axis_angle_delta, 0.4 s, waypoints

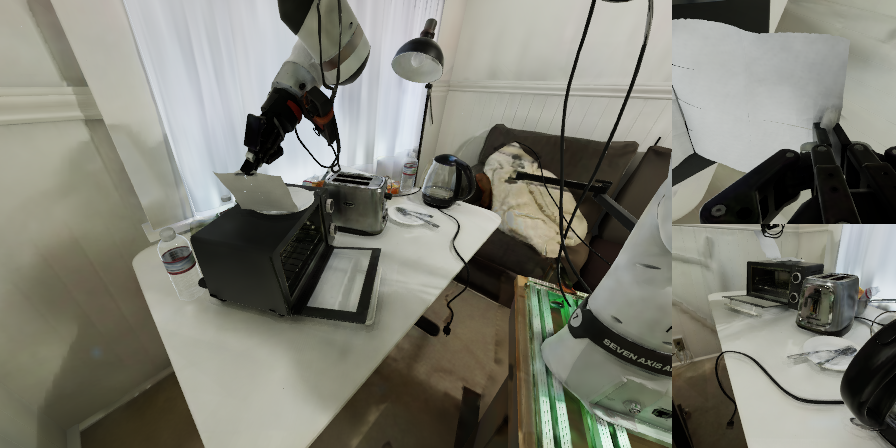R 653 160 346, 8 72 -69, -29 68 67, 8. Camera 261 462 502, 46 -73 -52, -84 -54 1

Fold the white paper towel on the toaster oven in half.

position: 1.5 -3.3 1.2; rotation: 0.93 0.38 0.00 11.9; gripper: 0.0
